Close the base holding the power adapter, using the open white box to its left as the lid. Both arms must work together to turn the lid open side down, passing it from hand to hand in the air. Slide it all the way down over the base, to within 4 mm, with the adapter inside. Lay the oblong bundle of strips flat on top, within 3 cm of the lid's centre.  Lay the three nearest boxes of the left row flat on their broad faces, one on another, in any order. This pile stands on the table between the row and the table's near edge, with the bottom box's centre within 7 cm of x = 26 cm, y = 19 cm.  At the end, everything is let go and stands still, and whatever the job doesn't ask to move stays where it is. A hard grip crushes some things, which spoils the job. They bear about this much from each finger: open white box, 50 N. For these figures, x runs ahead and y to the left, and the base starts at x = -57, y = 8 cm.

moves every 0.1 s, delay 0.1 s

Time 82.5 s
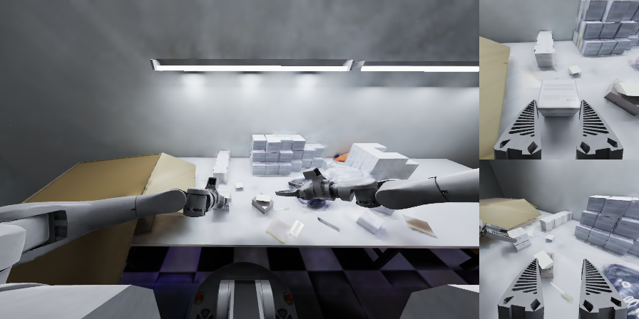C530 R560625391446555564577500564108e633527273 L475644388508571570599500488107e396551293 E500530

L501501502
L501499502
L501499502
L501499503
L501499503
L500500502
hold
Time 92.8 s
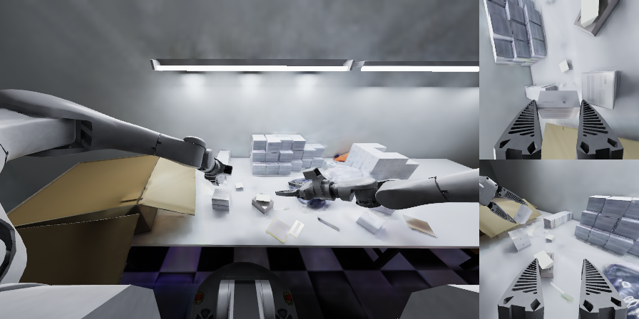C530 R560625391446555564577500564108e633527273 L473618408505572569474568431108e417503315 E500530

L509494489501516513500
L509495488501516514500
L508495488501516514500
L508496489501516513500
L507496489501516513500
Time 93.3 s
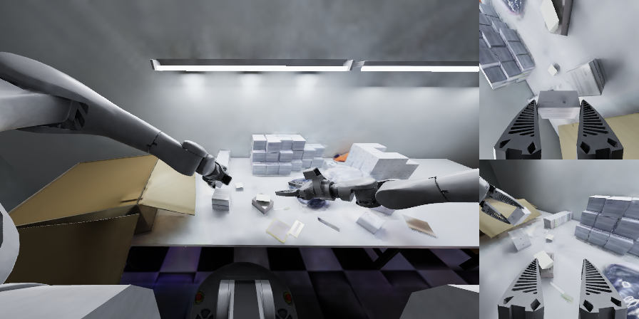C530 R560625391446555564577500564108e633527273 L475618402505573568445559441108e423494315 E500530

L506497489501516514500
L506498488501517514500
L506500487501517513500
L506501486500516513500
L505503487500516514500
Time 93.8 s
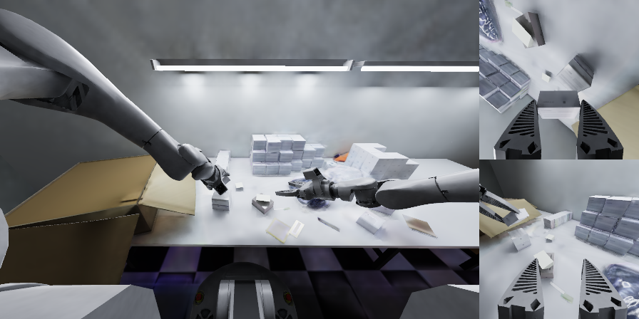C530 R560625391446555564577500564108e633527273 L476619395506574567419543460108e433485314 E500530

L505505488501517514500
L503507489501517514500
L503507490500516513500
L503507493500516513500e520495500
L501508495500517514500e519498500
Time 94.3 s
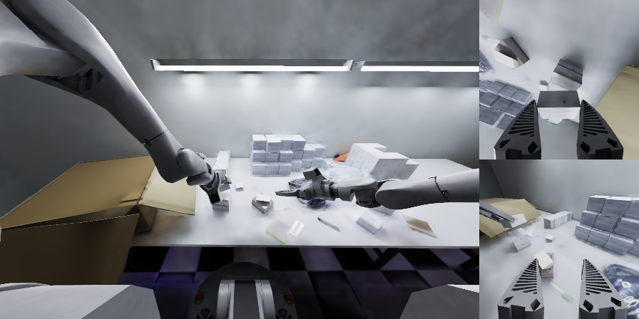C530 R560625391446555564577500564108e633527273 L477622390508575566403522486108e445481314 E500530

L498511498500516514500
L498512501501516514500
L499513501501513511500
L500512501500509507500e508508505
L501511500500506504500e500508505
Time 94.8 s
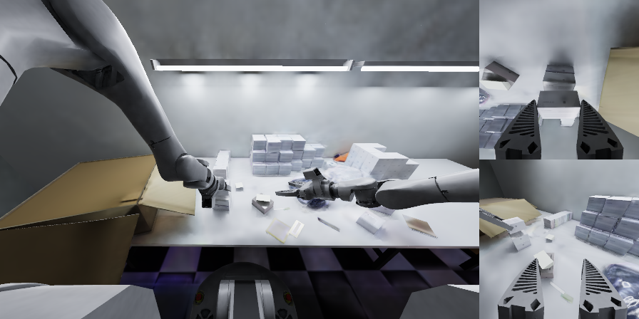C530 R560625391446555564577500564108e633527273 L476628389509576565401503510108e453482315 E500530

L498510500500503502500
L498509500
L500506502
L501506502
L502504502e490506504
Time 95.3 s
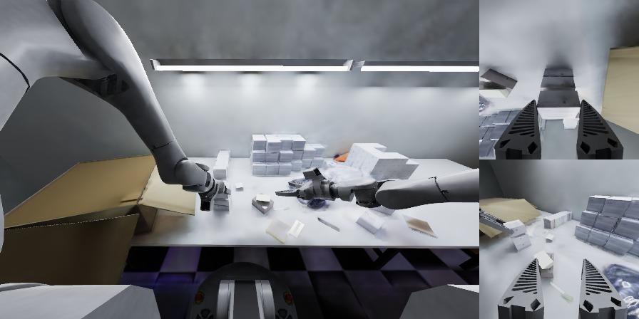C530 R560625391446555564577500564108e633527273 L475632389508576564401501512108e453485317 E500530

L501504501e487507504
L500506500
L501505500
L502502501
L503500502
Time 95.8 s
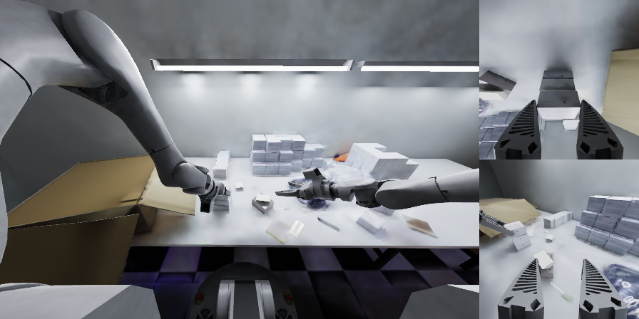C530 R560625391446555564577500564108e633527273 L475633389508576564401501512108e450487318 E500530

L503500502
L501500501
hold
hold
hold
L500500500500500500514
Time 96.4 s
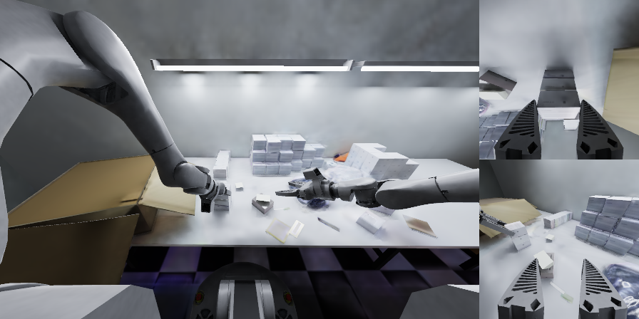C530 R560625391446555564577500564108e633527273 L476633389509576564401501513108e450487318 E500530

L500500500500500500513
L500500500500499500510
hold
hold
hold
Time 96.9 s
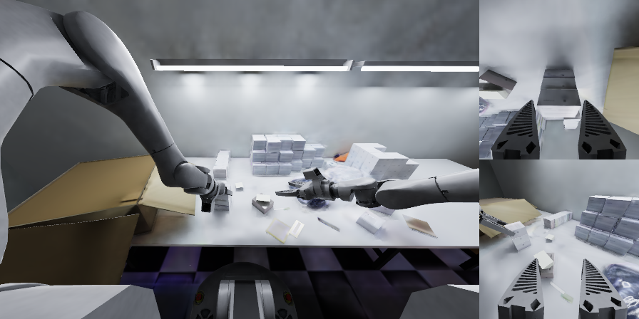C530 R560625391446555564577500564108e633527273 L476633389509576565401501512119e450486317 E500530

hold
L499492496
L499484492
L499472486
L499465482
L497466481e482470480
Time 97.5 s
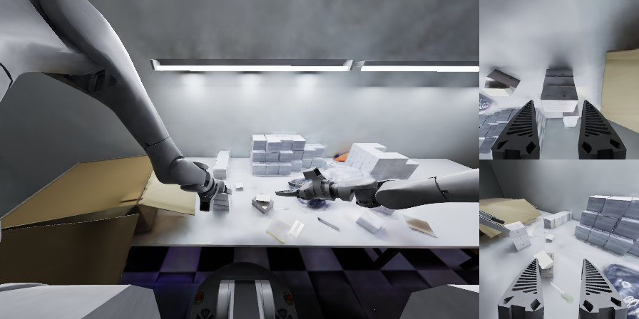C530 R560625391447555564577500564108e633527273 L476624384508576564401501512119e448480314 E500530

L495470481e480474481
L498482488
L500493496
hold
hold
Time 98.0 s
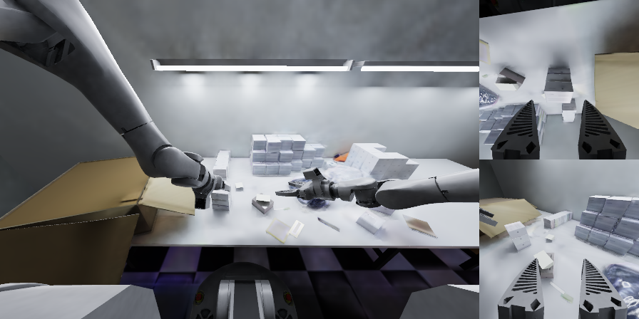C530 R560625391446555564577500564108e633527273 L475617379508576565401501511119e444473309 E500530

hold
hold
hold
hold
hold
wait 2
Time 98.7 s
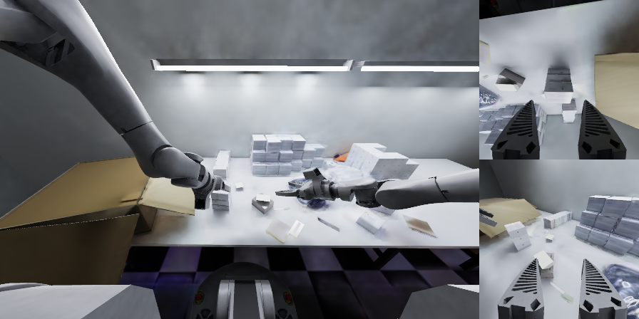C530 R560625391446555564577500564108e633527273 L475617379508576564401501512119e444473309 E500530

hold
hold
hold
hold
hold
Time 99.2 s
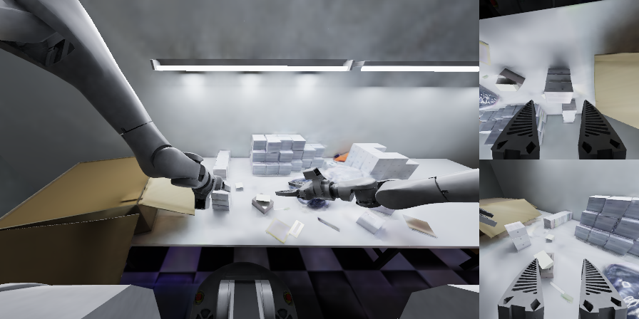C530 R560625391447555564577500564108e633527273 L474617379508576564401501512119e444473309 E500530

done
